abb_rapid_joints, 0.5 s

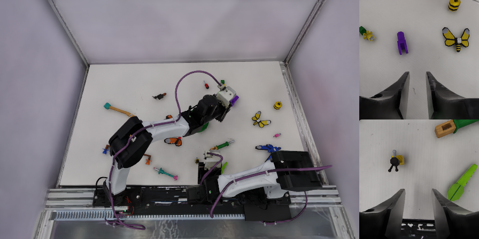R joints 94 90 45 -48 54 97, 98 -72 56, 81 3 -59, 1 -100 -3, 39. L joints -55 116 79 19 -4 -1, 351 -166 151, 61 -73 -32, -77 -64 0, 22. Camera -150 17 968, 48 2 -88, -1 -100 -3
T_ROB_R: MoveAbsJ [94.1,89.9,44.6,-48.3,54.3,96.5], vmax, fine, tool0;
T_ROB_R: g_MoveTo 39.0;
T_ROB_L: MoveAbsJ [-54.9,116.4,79.2,18.9,-4.5,-0.7], vmax, fine, tool0;
T_ROB_L: g_MoveTo 22.3;

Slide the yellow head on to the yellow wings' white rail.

T_ROB_R: MoveAbsJ [94.3,95.0,45.5,-38.7,60.1,88.9], vmax, fine, tool0;
T_ROB_R: g_MoveTo 40.2;
T_ROB_L: MoveAbsJ [-55.0,116.7,79.3,19.3,-4.7,-0.7], vmax, fine, tool0;
T_ROB_L: g_MoveTo 21.4;
